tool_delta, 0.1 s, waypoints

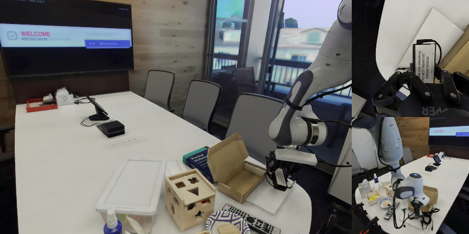R 456 554 751, -2 100 2, -97 -2 24, 51. Camera 636, 1 35 94, 100 -2 0

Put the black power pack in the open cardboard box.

R510498487502502503460
